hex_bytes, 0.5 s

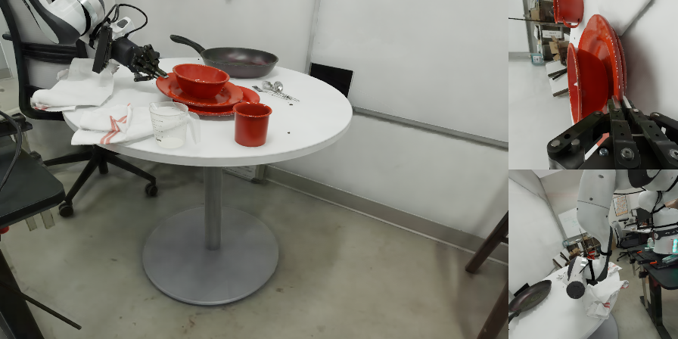R -254 298 995, 87 41 -29, -39 91 11, 6. Camera 357, 4 52 85, 100 -7 0

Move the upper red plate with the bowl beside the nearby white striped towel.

7F97D87EE81880F7FBFFF
